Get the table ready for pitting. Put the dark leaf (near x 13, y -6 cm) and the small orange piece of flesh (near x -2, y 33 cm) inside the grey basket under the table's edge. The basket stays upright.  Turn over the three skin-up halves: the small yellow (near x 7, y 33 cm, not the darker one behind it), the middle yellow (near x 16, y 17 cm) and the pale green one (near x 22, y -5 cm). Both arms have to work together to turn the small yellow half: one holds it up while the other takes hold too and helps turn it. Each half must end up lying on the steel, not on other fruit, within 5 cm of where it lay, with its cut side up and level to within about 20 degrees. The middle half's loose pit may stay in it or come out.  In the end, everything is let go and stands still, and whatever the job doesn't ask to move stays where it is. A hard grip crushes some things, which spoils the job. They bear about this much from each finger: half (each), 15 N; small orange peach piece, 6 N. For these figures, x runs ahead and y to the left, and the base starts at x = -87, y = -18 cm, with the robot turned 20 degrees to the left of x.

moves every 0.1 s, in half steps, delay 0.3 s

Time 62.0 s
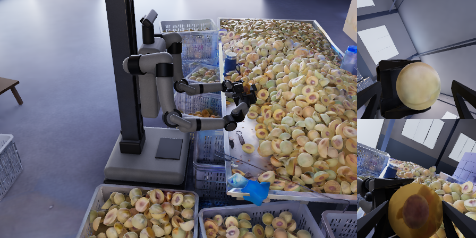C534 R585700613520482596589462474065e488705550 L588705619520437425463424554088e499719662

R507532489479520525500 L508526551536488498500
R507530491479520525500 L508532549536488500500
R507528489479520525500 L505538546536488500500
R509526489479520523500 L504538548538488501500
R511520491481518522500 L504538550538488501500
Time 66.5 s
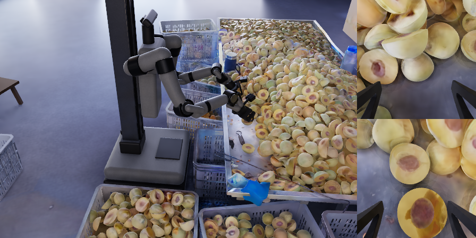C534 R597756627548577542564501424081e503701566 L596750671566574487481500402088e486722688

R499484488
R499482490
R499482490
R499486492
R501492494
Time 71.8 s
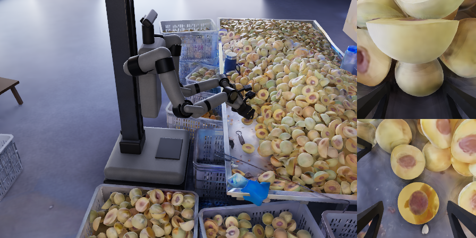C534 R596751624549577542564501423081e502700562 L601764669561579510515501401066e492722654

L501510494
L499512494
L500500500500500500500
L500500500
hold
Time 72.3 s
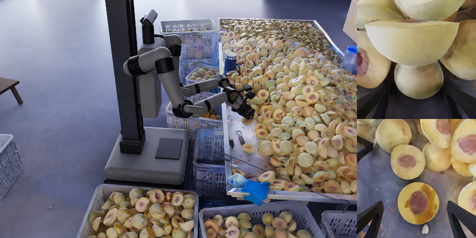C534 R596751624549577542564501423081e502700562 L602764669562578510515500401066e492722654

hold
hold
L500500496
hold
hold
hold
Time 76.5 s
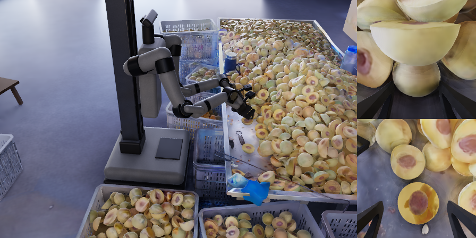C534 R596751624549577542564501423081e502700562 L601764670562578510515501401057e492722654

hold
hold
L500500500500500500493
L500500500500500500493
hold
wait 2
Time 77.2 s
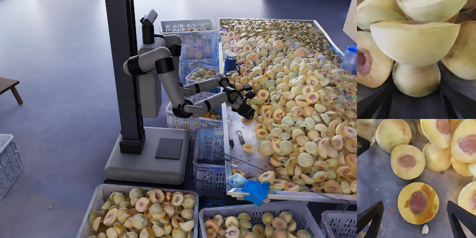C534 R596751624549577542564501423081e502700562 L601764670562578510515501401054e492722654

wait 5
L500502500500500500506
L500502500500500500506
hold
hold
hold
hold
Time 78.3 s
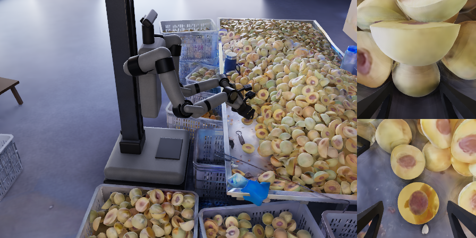C534 R596751624549577542564501423081e502700562 L601764670562578510515501401059e492722654

L500500500500500500493
L500500500500500500493
L500500500500500500495
hold
hold
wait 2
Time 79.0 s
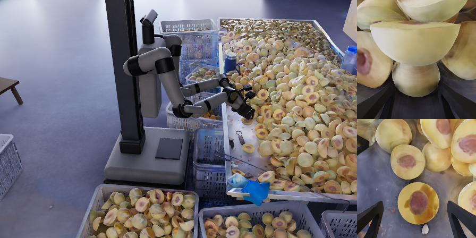C534 R596751624549577542564501423081e502700562 L601764670562578510515501401053e492722654

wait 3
L500502500500500500495
L500500500500500500495
L498498498500500500495
L496496498500500500508
L489496495
L483498496
L477504493
L477506495e480506484
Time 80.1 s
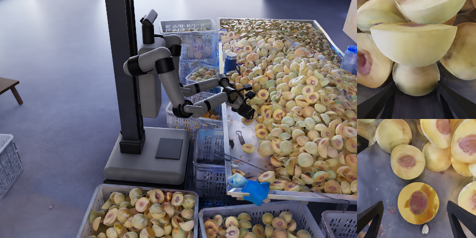C534 R596751624549577542564501423081e502700562 L601762669563577510515500401051e492723654

L483506496e486502484
L487506491
L488500487
L487500489
L487502491
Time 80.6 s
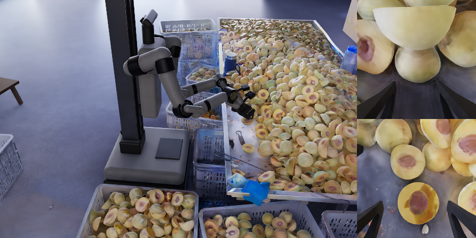C534 R596751624549577542564501423081e502700562 L597763669562578510515501401051e488724652

L487504491
L492502497
L494502501
L496500502
hold
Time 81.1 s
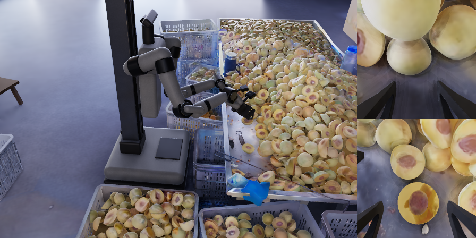C534 R596751624549577542564501423081e502700562 L595763666562578509514500401051e486724651

hold
hold
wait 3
L502502502500496502514
L506502501498494504513
L510502503497492508508
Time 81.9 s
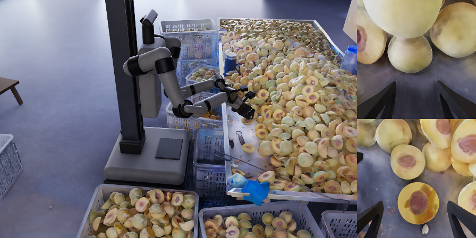C534 R596751624549577542564501423081e502700562 L595763666562578510515501401051e487724651

L515500510497488512500
L519498508497486512500
L521496504495486511500
L512498501497492506500
L510498503497492506500
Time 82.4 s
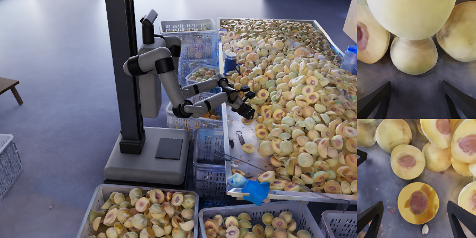C534 R596751624549577542564501423081e502700562 L596764667554583513523501403063e492721647

L511502507497490510500e537468475
L511500505497492506500e530474478
L513496494496496502500
L510502497496496502500
L506504499
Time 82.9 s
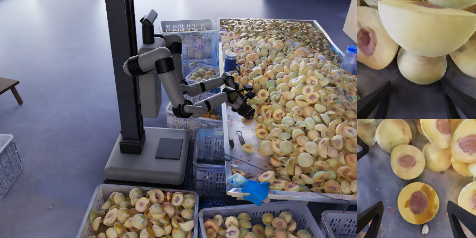C534 R596751624549577542564501423081e502700562 L599763670547587517532502405063e500715643

L506498499
L506498499
hold
hold
hold
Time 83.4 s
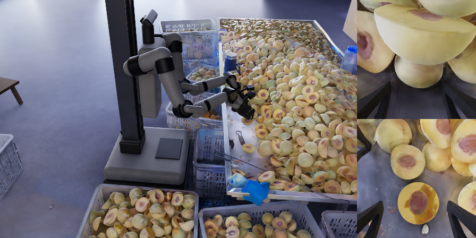C534 R596751624549577542564501423081e502700562 L599764669545588516533500406063e502712641

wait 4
L502500500
L506502499
L510502501
L512500501
L516498500498502500500
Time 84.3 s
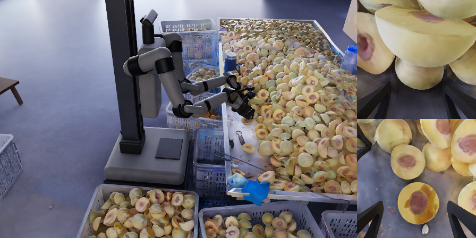C534 R596751624549577542564501423081e502700562 L600764669545588516533501406063e503712642

L516498500
L514498498
L510500499
L504502500
hold
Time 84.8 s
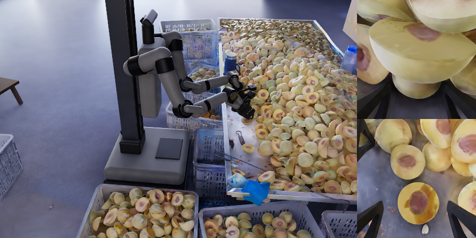C534 R596751624549577542564501423081e502700562 L603764669544588516533500406063e506710642

L502502500498500498494
L502502500498500498494
hold
hold
hold
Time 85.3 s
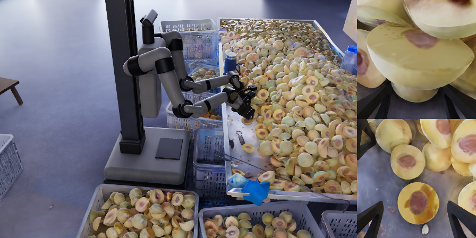C534 R596751624549577542564501423081e502700562 L604764669545588515533500406058e507709642

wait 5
L500500500500500500506
L500500500500500500506
hold
hold
hold
hold
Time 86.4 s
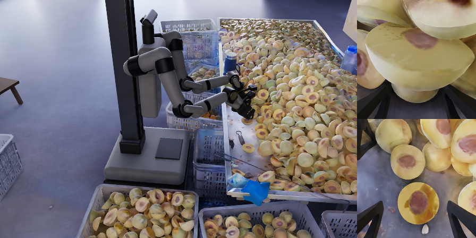C534 R596751624549577542564501423081e502700562 L604764669545588515533499405063e507710643

L500502500500500500493
L500502500500500500493
hold
hold
hold
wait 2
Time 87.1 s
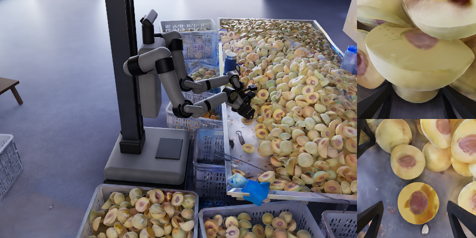C534 R596751624549577542564501423081e502700562 L604764669545588515533499406057e507710643

hold
hold
hold
L500500500500500500495
L500500500500500500495
L500500500500500500495
L500500500500500500508
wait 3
L498502498
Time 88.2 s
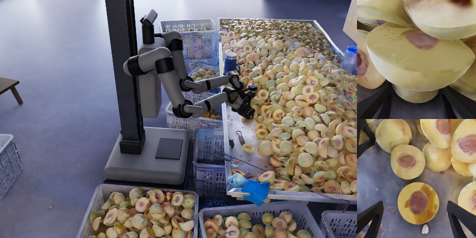C534 R596751624549577542564501423081e502700562 L604764669545588515533499406056e506710642

L496502498
L489500495
L483500494
L481500490500506502500
L481502490500508502500
L486502498
L484504500502504502500
L485500496502508502500
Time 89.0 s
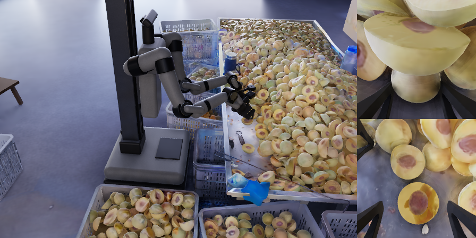C534 R596751624549577542564501423081e502700562 L601764667546588513530498405056e503712643

L485498494500510502500
L484500500500508502500
L486502498502508502500
L492502499
L496502500
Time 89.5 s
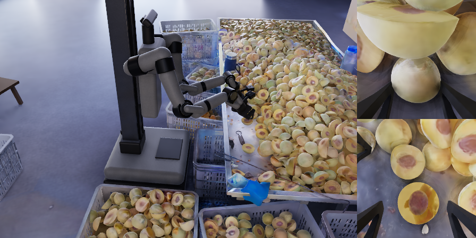C534 R596751624549577542564501423081e502700562 L598764666546588510524498403056e500715645

hold
hold
hold
L498500500500500500516
L498498498500500500516
L498500498500500500510
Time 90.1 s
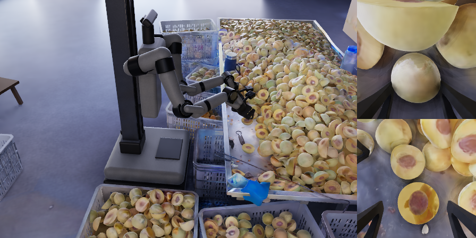C534 R596751624549577542564501423081e502700562 L597764666546588510522499402056e499717646

L498504498
hold
hold
hold
hold
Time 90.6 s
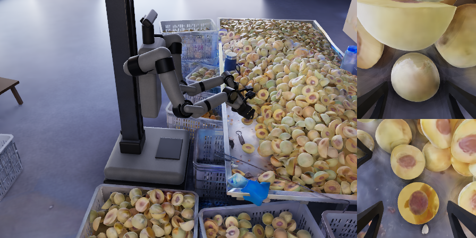C534 R596751624549577542564501423081e502700562 L597764666547588510522499402071e498717647

L502500502502504496500
L506498501501508492500
L509498505503512488500
L511496505504514483500
L510500503502512486500
L508502503501510488500
L510500503501510490500
L510498501503510490500
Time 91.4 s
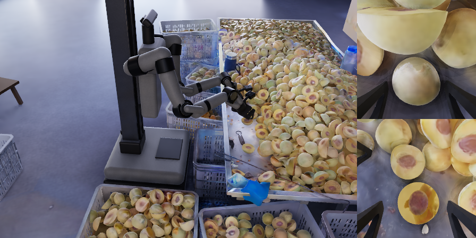C534 R596751624549577542564501423081e502700562 L598764667555583507513499401071e494721651

L508500499501508492500
L506500497499506494500
L506498499499504494494
L506496497500502496494
L504498496
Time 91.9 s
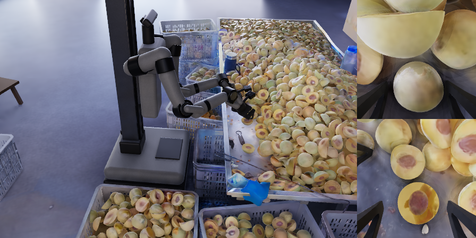C534 R596751624549577542564501423081e502700562 L600764668560580504507500400071e491723654

L504498498
L504498498
L504498498
L502498498500500498493
L502498500500500500493
hold
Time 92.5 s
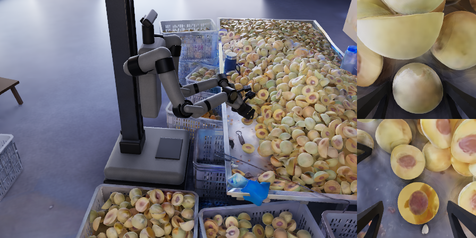C534 R596751624549577542564501423081e502700562 L600764667561579503506499400066e491723655

hold
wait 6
L500500500500500500506
L500500500500500500506
hold
hold
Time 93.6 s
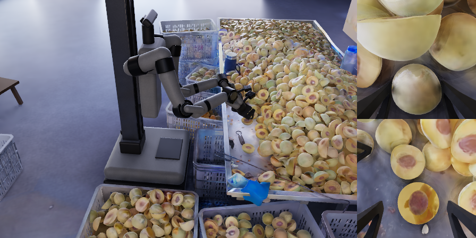C534 R596751624549577542564501423081e502700562 L600764667562579503506499400061e491723655

hold
hold
L500502500500500500493
L500502500500500500493
hold
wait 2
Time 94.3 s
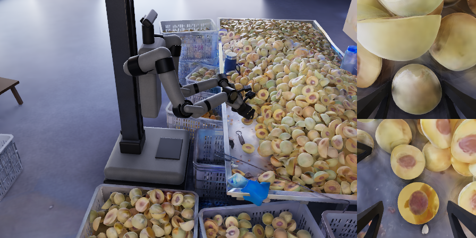C534 R596751624549577542564501423081e502700562 L600764667562579503506499400060e491723655

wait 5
R500496496502498498500 L498500500502500500495
R499490494505496495500 L498500498500500500495
R498482484509492491500 L491496493500500500495
R497476478513488488500 L487490489500500500508
R496474470514488486500 L480478488496502498500
R494474466514488486500 L479468492494502499500
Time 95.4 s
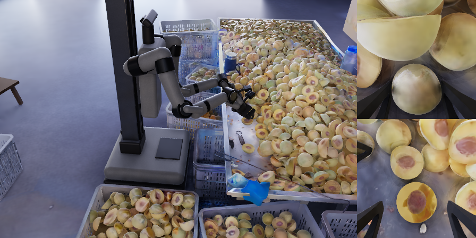C534 R596748623551573545567500425081e500699559 L600763667562578503506499400060e490723655

R491476471515488488500 L485458490486506498500
R491476471514488486500 L488456485477508497500
R491474471514486486500 L490456487473510495500
R491476471514486486500 L490460487471512495500
R491476471514488486500 L492462485469512494500
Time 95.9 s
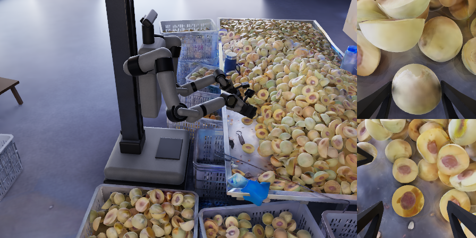C534 R596739616554559560575499433081e494697549 L596755663563577492501489401060e488725656

R489478477516486486500 L496458480467512492500
R486480482516486486510 L495458478465514494500
R486482484515488488510 L493458479465514494500
R484486484515488488506 L496456480467512492500
R484484488516486486500 L493458479465514492500
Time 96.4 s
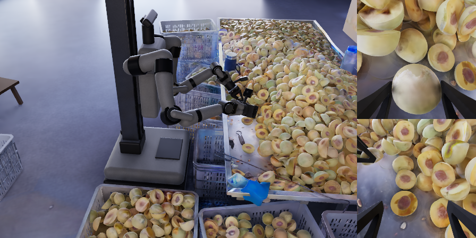C534 R595730610553542574582496443085e487696542 L594745658564567463489461409060e487725660

R484486486514486486500 L493458479465514494500
R484488486515488488500 L494458481467512494500
R484484488516488486500 L495456476465514492500
R486486488516488486500 L493458477465514494500
R484488488515486488500 L493458475465514494500
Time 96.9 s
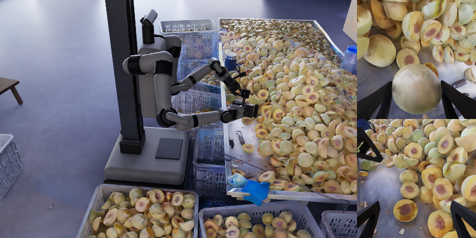C534 R592724607548525584588491453090e483698541 L593735653562548438476436427060e488725663

R487482489516486486500 L493458473465514494500
R487476491516488484500 L492458469465514494500
R487480491516488486500 L492456463465514494500
R487482489516486486500 L491452457463514494500
R489480489516486486500 L491452457463512494500
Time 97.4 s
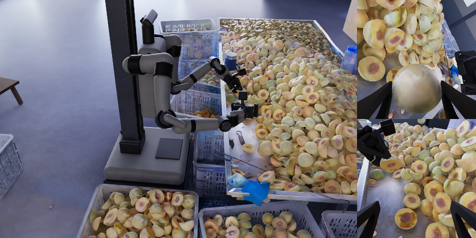C534 R589718603540507591591483462090e482701542 L590725647555523420464420452059e490724663

R489478491518488486500 L489452455461512495500e500500486
R487478491518488486500 L489452455461514495500e501500488
R487480489516486486500 L491462461467512494500
R487480489516486484500 L491456457465512492500
R491476493516488484500 L488448451463514492500
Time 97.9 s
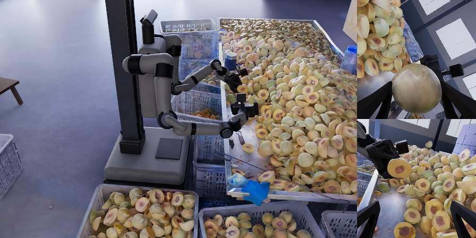C534 R585712600528490596592475471090e484704546 L587712635544492410456411486059e491723660

R492474497516488484500 L488450453463514492500
R496480500511492489500 L495470472477508495500
R501480508509494491500 L495474476479506496500
R500480514511492489500 L493472477477506495500
R500480514511492489500 L492468471475508495500e497502494
